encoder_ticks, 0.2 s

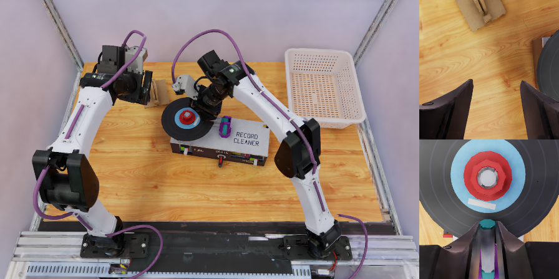R joints 38 130 132 -66 -22 -39, 379 45 168, 8 54 -84, 99 -15 0, 17. L joints -5 94 87 -41 8 8, 424 246 217, 64 -20 -74, -29 -96 1, 58. Camera -171 17 974, 50 1 -87, 1 -100 0
2481,3530,3548,1296,1800,1610,17,1986,3120,3034,1587,2142,2142,58

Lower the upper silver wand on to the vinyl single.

2482,3527,3547,1300,1800,1611,32,1986,3120,3034,1587,2142,2142,58
